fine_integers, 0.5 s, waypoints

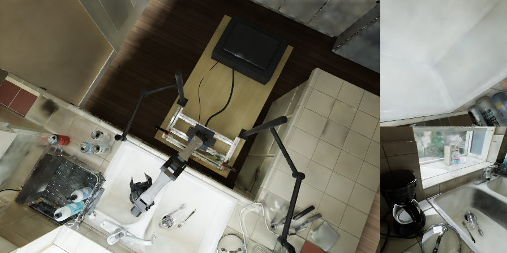R 395 -227 73, -17 -58 -80, 66 -67 34, 74. Camera 136 -12 1233, -13 -7 -99, -46 89 0
39488,-22748,7345,24249,8601,-5000,7400

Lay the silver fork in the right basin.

41024,-13140,6509,26136,6396,-2342,6861
